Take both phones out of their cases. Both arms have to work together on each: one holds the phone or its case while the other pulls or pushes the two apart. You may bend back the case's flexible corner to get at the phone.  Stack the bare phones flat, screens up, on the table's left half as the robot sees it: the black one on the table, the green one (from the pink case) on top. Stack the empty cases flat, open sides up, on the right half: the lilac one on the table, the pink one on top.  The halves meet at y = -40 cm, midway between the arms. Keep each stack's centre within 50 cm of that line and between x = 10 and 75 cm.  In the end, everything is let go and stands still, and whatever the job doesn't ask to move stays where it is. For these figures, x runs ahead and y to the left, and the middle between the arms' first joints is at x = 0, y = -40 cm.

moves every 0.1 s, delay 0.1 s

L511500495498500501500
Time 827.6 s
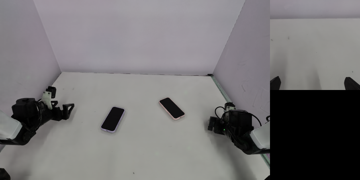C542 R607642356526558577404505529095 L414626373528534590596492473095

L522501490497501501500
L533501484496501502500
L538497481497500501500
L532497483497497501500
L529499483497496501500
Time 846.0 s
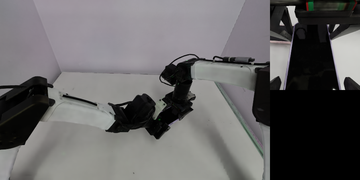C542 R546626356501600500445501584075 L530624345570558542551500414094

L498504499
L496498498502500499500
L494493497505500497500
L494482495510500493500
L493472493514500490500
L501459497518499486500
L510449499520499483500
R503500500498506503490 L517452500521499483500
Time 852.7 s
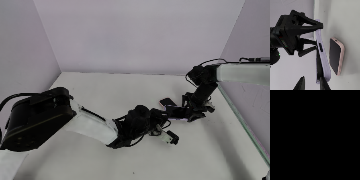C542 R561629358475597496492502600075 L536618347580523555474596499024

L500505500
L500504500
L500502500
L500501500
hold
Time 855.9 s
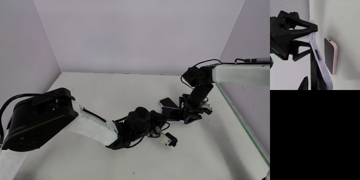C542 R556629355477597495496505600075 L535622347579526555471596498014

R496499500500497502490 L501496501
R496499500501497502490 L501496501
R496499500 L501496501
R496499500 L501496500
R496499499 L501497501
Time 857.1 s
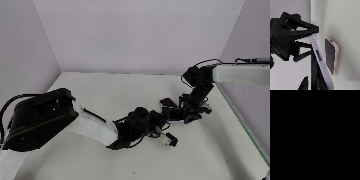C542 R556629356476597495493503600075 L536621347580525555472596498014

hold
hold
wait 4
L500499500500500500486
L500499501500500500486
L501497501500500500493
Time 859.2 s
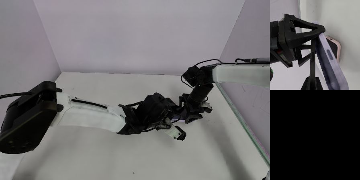C542 R557630356479598496491502600075 L540614348569547555450586490008

R495499498498502503490 L500480497501497511493
R498499500498502502490 L497481497502497506493
L489477497503496501493
R501500502 L481471497503496500493
R501499502 L468463497502497499493
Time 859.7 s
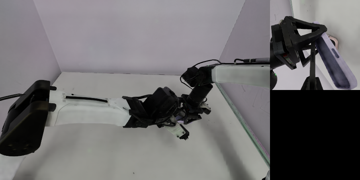C542 R555629355475597494491504600075 L540610346562555555440579489008

R504500503 L456456497502498498493
R510502506503501496490 L458456498502498498493
R515504510504501494490 L466459499502499497493
R516504510504501493490 L475470502501499497493
R514504509504501494490 L478485501
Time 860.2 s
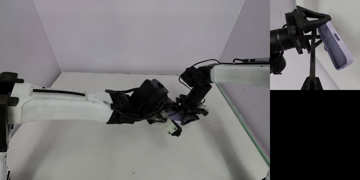C542 R551628353470595491491507599075 L531600344563553557441580489008

R512503508504500495490 L480491500
R508503506503500496490 L482489499
R503502504502499498490 L482483499
L481479500500501498493
L483480500
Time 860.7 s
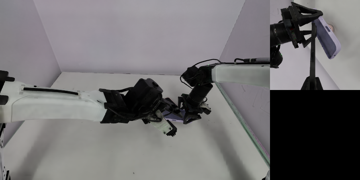C542 R555629355475597494493505600075 L527600344562555556440579489008

L485483500
L489487500
L490490499
L490491499
L490491499
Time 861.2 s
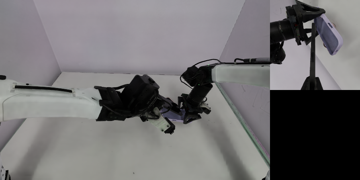C542 R555629355475597494492504600075 L525598344563554556441580489008

L491491500
L493492501
L497496501
L499502500
L500506499
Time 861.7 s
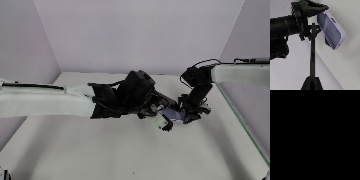C542 R555629355476597494492504600075 L523594345564552557443581489008

L500506499
L501505499
L501503499
L501502500
L502502500
L501502500
L502502500
L501502500
R503501500501499499490 L492503497500499498493
R507503500503498498490 L482504494500498495493
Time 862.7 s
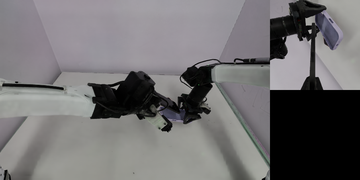C542 R555629355476597494492504600075 L522595344563554556442580489008

R511505500505497496490 L469506495500496493493
R515507500506496495490 L462496499502494489493
R518507498506496494490 L464486505503493486493
R521504500508495493490 L462491510502491487493
R521502501509495493490 L464494514502491486493
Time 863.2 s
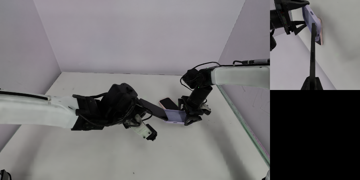C542 R557632355478598495488502599075 L509603342562554557442580486008

R521499501509495493490 L466496514502491486493
R521498502510495493490 L465496515503490486493
R521498502510494493490 L467494516503489485493
R521499501510495493490 L470492515504490484493
R521499501509495493490 L468493517504489484493
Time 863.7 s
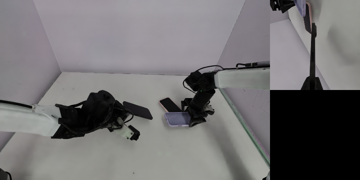C542 R563635355485599500483497598075 L492610345558551563449583480008

R521499501509495492490 L467495517504488484493
R521498501509495492490 L469495517504489485493
R521499499509495492490 L469497518504488485493
R521499497508495492490 L469498519504488485493
R520498497507496493490 L470497518504488485493
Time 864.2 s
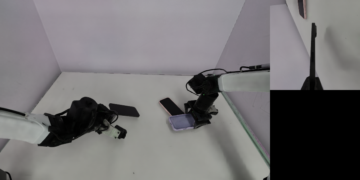C542 R568637354491600505476493597075 L478617349553547571458587474008

R519499493505498494490 L470501518505488485493
R518500489503499495490 L471504519505488485493
R517500486502500496490 L473507519505488486493
R517501482500501496490 L477514518504489486493
R518502479500502496490 L481516516504490485493
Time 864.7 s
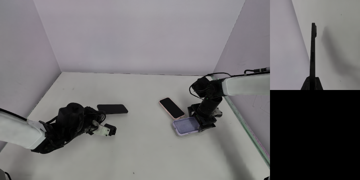C542 R573639350495600505474494596075 L464623355546541578470591470008

R516507481498501496490 L490515512505492486493
R514511485497501496490 L497511509505495488493
R510511490497500496490 L502504507506497490493
R509513490496500495490 L502504505504498492493
R509516489495500495490 L500503504503498494493
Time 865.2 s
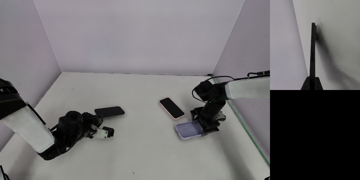C542 R575641346496600503475496597075 L461632357544537582479593470008

R509517488495500495490 L499504503502498495493
R509514489495500495490 L499505502497498498514
R508512490496500496490 L498508502492498501509
R508511490497500496490 L498511502487498504512
R508509491497500496490 L498513503484497506500
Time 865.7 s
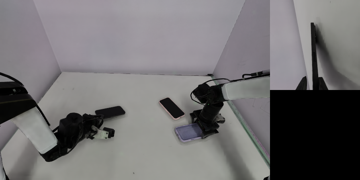C542 R576644345498600499475501597075 L461634357544537582479593469018

R508508491497500496490 L500513504483498506508
R508508491497500496490 L500519502481498507506
R508508491497500496514 L498525500480499509508
R508508491497500496510 L498526499479499509505
R508508491497500496519 L494519492484499507500
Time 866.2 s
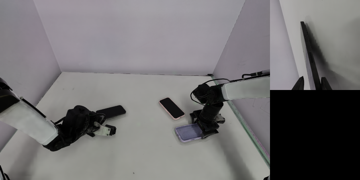C542 R576644345498600498475502597080 L462637359540553575473585455028

R507509493498500496509 L491512486489499504500
R507500495500500497507 L487507477493499502500
R506493498501500497500 L485507472494499501500
R506490499502500497500 L487509474495499501500
R506476499502500497500 L488501476495499501500
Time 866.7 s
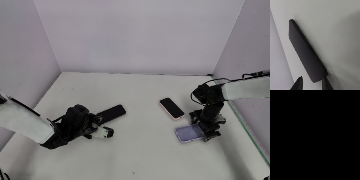C542 R576644344498600496475503597094 L458639355537560571471580448030

R506461499502500497500 L489494477496498501500
R506462500502500497500 L490496481496498502500
R506472498502500497500 L491503485495498502500
R508487492499500497500 L490515489494498505500
R508496490498500496500 L489520490493498506500
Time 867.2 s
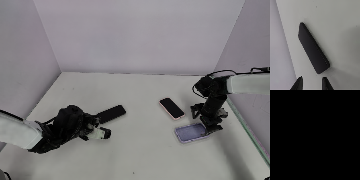C542 R576635346497600499475500597094 L458632351541557572473582450030

R508496492499500496500 L490518491494498505500
R507496494500500497500 L491517492494498505500
R506496495 L492515493495498504500
R505497496 L495511495496498503500
R504499496 L497507497498499502500
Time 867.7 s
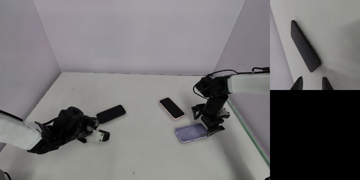C542 R577634344500600498475502597094 L456635349538561570471579446030

R503502496 L499505498
R502503497 L500503499
R500502499
hold
L501498501
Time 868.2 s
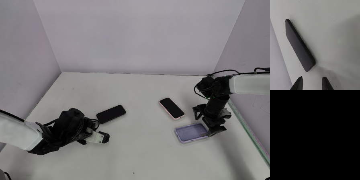C542 R578634343501600498475502597094 L455637348536563569470578444030

hold
hold
L501498501
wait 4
R497501504500492500500 L503493502501503498500
R494500508501484499500 L505487502503505497500
R489499517502477499500 L514479505504508496500
R485498525503473499500 L524471508505510495500
R481497532504471498500 L533468511506511494500
R479496532504470498500 L540466515506512493500
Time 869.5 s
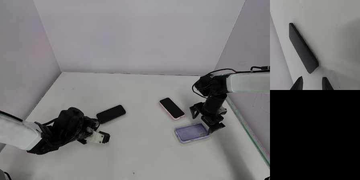C542 R576634347501600499458501591094 L457635348540561568469579447030

R480496531504470498500 L543469515506512493500
R481497529503470498500 L544475513505513495500
R481497529503470497500 L545482511504513496500
R481498529503469497500 L546482511505513496500
R480499529503469497500 L546481512505513495500
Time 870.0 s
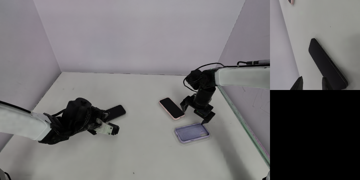C542 R570634358501600504430498571094 L470627354550555567469584455030

R480499528503469498500 L546479513506513494500
R480499529503469498500 L548477514507514493500
R479499529503469498500 L548476514507514493500
R479499529504469498500 L549476514508514492496
R478500528504469498500 L549476513508514492500
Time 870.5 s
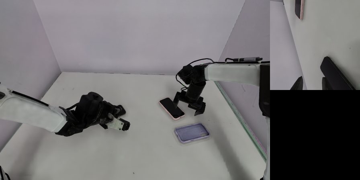C542 R564634368501600508410497543094 L484624359559551563467586461029

R478501528503469498500 L550477513508514492500
R478501529503469498500 L549478512508513492500
R478502529504469498500 L550477512508513492500
R478502527503469498500 L549477512508513492500
R477502526503469498500 L548478512507514493500
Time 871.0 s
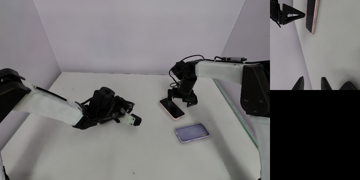C542 R558635379499599511400498510094 L499622364569544558468590469026

R477502526503471499500 L545479512507513493500
R481503518502477499500 L536482508506511494500
R483503514502480500500 L531485505506510495500
R484502512501482500500 L528487503505510495500
R483501513502483501500 L528486504505509495500
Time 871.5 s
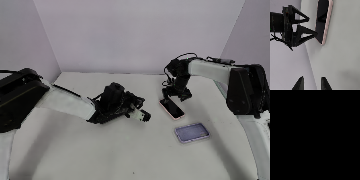C542 R554636386499599513402501482094 L511620369575539553470592476026

R483501513502485501500 L526484504505509495500
R484501509501488501500 L522484503505508495500
R485501508501487501500 L520485502505508495500
R485501507501486502500 L519487502505508495500
R486502507501485502500 L519488503505508495500
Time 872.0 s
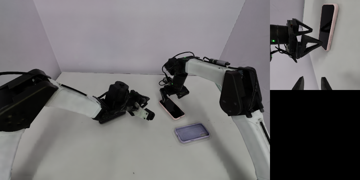C542 R551636390498599514406503467094 L516619371579536550471593479026

R485501508501485502500 L519487503506509495500
R486501507501488502500 L516485503506508495500
R488501505501491502500 L513484502505506495500
R489501501501494502500 L510484501505505495500
R490500502501496503500 L509484502505504496500
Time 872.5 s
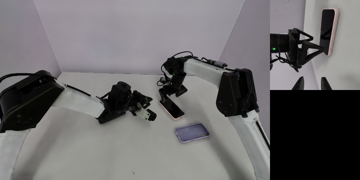C542 R550636392497599514410504456094 L519620371582534546471594481026

R489501502501498503500 L508484502504504496500
R490500502501498503500 L508486502504504496500
R490500502501499503500 L507487502503503497500
R492500503 L505492501503502498500
R494500504 L502497500
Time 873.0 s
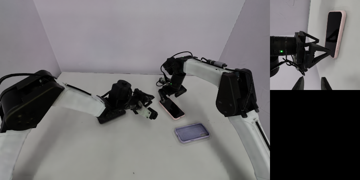C542 R549637392496599513412502453094 L522617371584530545474595485026

R497500504
R499500503 L499502500
R501499502 L499502500
hold
hold
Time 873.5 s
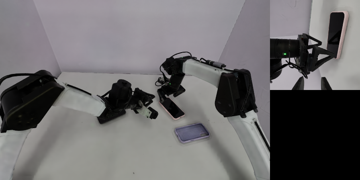C542 R548637392494599514412502453094 L522616371585529544474596487026

L499502500
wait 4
R501505496498501499500
R500510493497501498500
R500513491496501498500
R500516490495501498500
R500519490494501498500
R500520490494500498500
R501519490494500497500
R501516490495500498500
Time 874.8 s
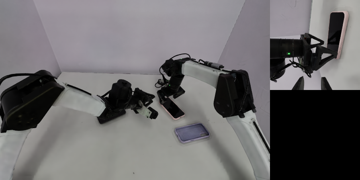C542 R548640392495599512412501453094 L522616371585529544474596487026

R500512491496500498500
R500511491496500498500
R500511491496500498500
R500512491496500498500
R500511491496500498500
R500510492496500498500
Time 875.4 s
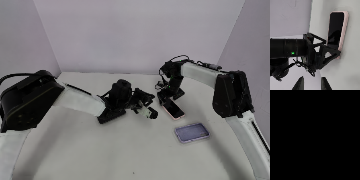C542 R548642391496599511412501453094 L522616371585529544474596487026

R500509492496500498500
R500509492497500499500
R500506493
R500502495
R501501496
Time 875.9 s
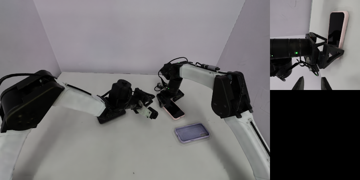C542 R548644390497600509412501453094 L522616371585529544474596487026

R501501496
R501500496
R501500497
R500500498
hold
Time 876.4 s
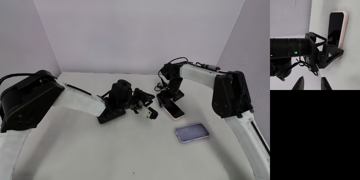C542 R548644390496600509411501453094 L522616371585529544474596487026

hold
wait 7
R501500498499500499460
R500500499499500499460
R501500500499500500460
R501500502500500500460
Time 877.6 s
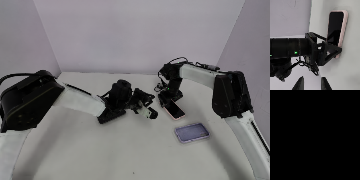C542 R548644389497600508411501454076 L522616371585529544474596486026

R501500502500500500460
R501500502500500500460
hold
hold
R501497501
R501495500
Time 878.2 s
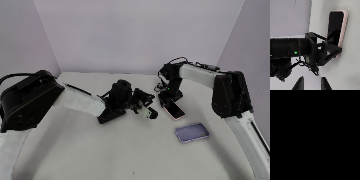C542 R548644389497600508411501454076 L522616371585529544474596486026

R502489497500506501490
R504485494499513501490
R505480491498520502490
R507476489497526502490
R508472486497529502490
